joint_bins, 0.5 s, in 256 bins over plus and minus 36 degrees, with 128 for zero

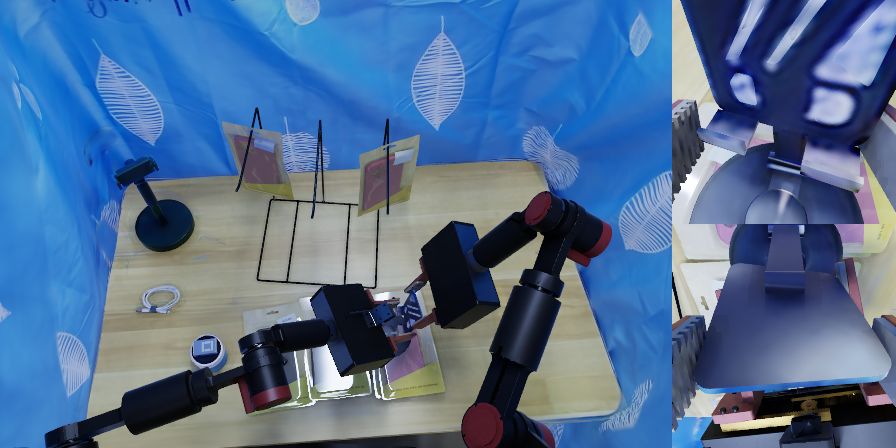R joints 138 -117 -58 -79 -18 124 69, 390 -141 190, -10 43 -90, -98 -17 3, 57. L joints -101 -97 159 -87 -2 41 -6, 385 -118 134, 34 -76 -55, -91 -41 0, 58. Camera 62 -16 1005, 51 2 -86, 4 -100 0

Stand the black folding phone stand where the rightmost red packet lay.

128 128 128 128 128 128 128 58 128 128 129 128 129 127 129 255
